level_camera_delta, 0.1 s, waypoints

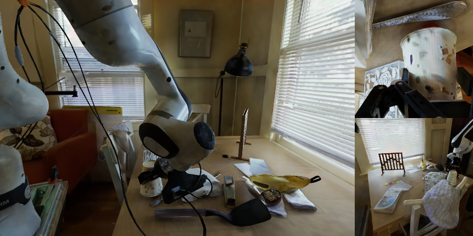R -91 353 582, -45 67 59, -79 1 -62, 69. Camera 424, 0 21 98, 100 -1 0

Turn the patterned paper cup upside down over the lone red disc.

R496510500498500502501
